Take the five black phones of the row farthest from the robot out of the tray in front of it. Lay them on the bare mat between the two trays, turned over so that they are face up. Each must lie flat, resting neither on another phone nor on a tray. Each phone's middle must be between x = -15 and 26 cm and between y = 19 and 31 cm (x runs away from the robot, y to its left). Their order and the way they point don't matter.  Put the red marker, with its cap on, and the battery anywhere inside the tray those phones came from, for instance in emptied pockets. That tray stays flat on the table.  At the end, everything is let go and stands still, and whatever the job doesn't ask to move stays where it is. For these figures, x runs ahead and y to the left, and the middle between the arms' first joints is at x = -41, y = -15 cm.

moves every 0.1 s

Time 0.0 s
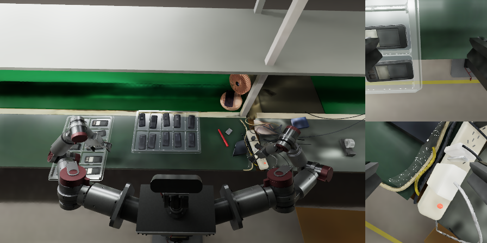C561 R615803366499596528575482564082e662759331 L383803367502600499600498498083e344757341

R500497500500500500473
R498494499500500501473
R497496500500500501481
R497499500e504494501
R497500499e505494500
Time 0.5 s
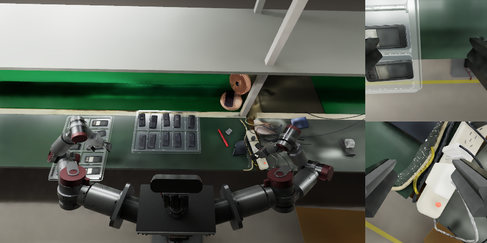C561 R616802366500596528575481564056e662758332 L383804366502600499600498498083e344757341

hold
R498500500
R497500500
R498500499
hold
hold
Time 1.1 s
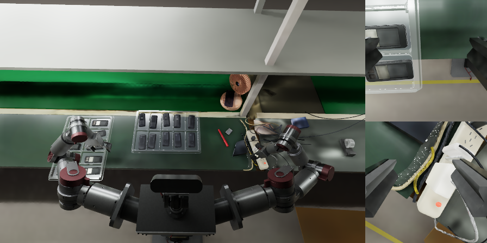C561 R616801366499596528575482564056e662757332 L383804366502600499600498498083e344757341

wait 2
R498501502e499501501
R491502509501503503500e495504503
R481502518502506506500e490508506
R471504525502508509500e485512510
R464505533502510511500e480515512
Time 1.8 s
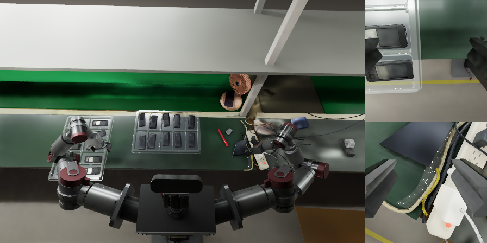C561 R607803375493595531582488555056e657761335 L383804366502600499600498498083e344757341

R459507539502512512500e475517514
R454508544503513513500e470519515
R451510548503514513500e465520516
R450513549502515511500e460519517
R449515550503516509500e455518517
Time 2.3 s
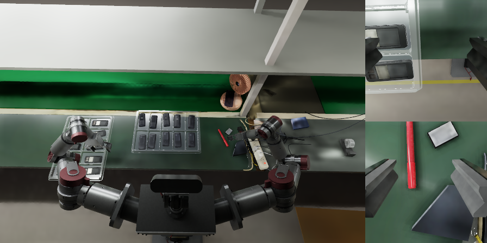C561 R586808397483591538594504533056e643769342 L383804366502600499600498498083e344757341

R448517549504516508500e452517514
R449518546505514506500e450516511
R450519543506513504500e448513509
R450518539507512502500e447510506
R450515534508509499500e446507504
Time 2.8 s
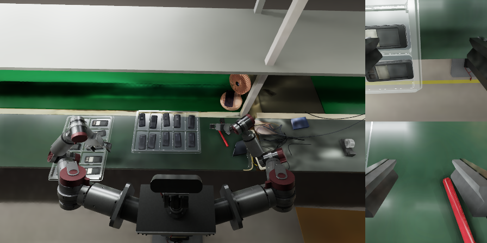C561 R560818424489584554599510504056e616777347 L383804366502600499600498498083e344757341

R451510530510507498500e447505501
R452505526511505497500e450503498
R453500521512503496500e453501496
R454494517513502496500e457500494
R456490513513500496500e461499492
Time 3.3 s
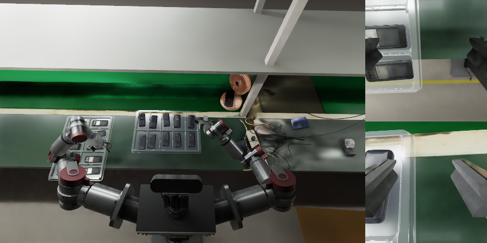C561 R538819436499570571600504497056e592778346 L383804366502600499600498498083e344757341

R458487509512498497500e466498491
R463486506511497497500e472498492
R469487503509498497500e478498493
R476489502507498498500e483498495
R485493501504498499500e491499496
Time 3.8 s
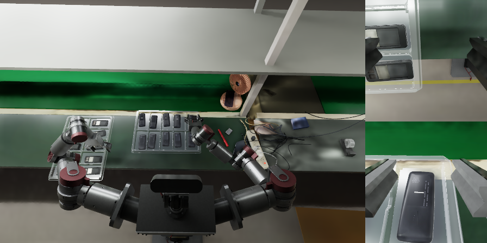C561 R524813440500558581600500500056e580777343 L383804366502600499600498498083e344757341

R495498500e497500498
hold
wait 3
R499511500e500503497
R499531500e501508491
R499537498e501509490
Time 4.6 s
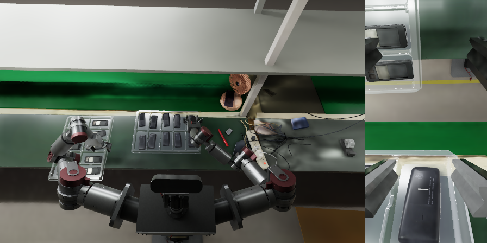C561 R522818440499557582600500501056e580779341 L383804366502600499600498498083e344757341

R500521497e501505495
R500505499
hold
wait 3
R499502500500500500495
R498503499500500500495
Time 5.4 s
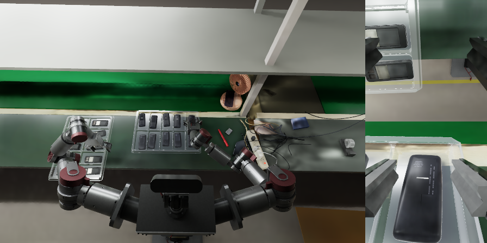C561 R522824439500557582600499501053e580780339 L383804366502600499600498498083e344757341

R499505499500500500493
R499506500500500500495
R500506500500500500504
R500507499
R500507500
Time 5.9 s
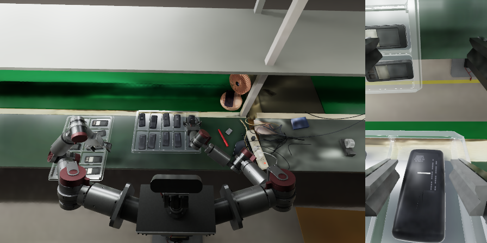C561 R522826440499557582600500501053e579780339 L383804366502600499600498498083e344757341

R500506500
R500505500
R500504500e497503494
R500503499e497503494
R499503498
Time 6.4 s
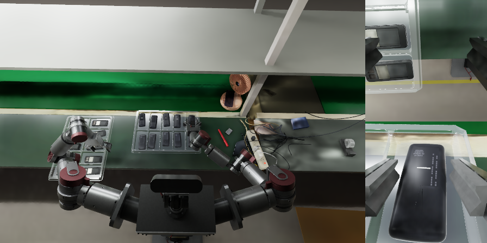C561 R522828440500557582600499501053e579781337 L383804366502600499600498498083e344757341

R499501499500500500495
R500500500500500500495
R500500500500500500489
R500501500500500500489
R500500500500500500489
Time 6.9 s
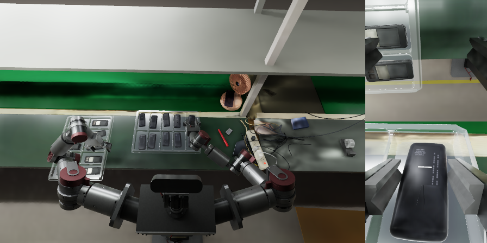C561 R521828439499557582600499501047e579781337 L383804366502600499600498498083e344757341

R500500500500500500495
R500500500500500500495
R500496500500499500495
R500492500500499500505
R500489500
